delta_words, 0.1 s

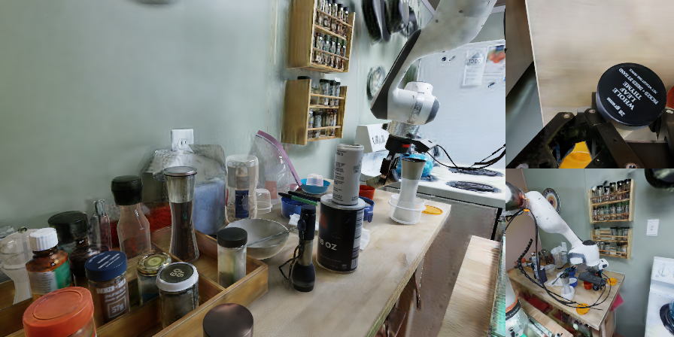R 492 246 950, -15 98 13, -67 0 -74, 45. Camera 313, 0 22 98, 100 -2 0

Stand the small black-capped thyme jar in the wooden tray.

R right 7 up 17 near 14 tipnear 7 cw 2 tipright 7 close 21
